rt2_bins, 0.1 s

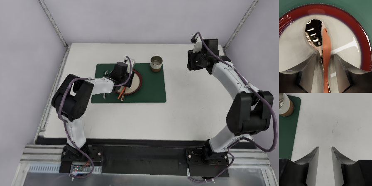R 448 -247 167, 71 16 -69, 23 -97 0, 28. L 431 101 36, 71 -28 -64, -37 -93 0, 34. Camera -117 17 853, 49 1 -87, 2 -100 -1

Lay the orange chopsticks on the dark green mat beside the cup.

0 128 128 128 128 128 128 172 128 128 128 128 128 128 169
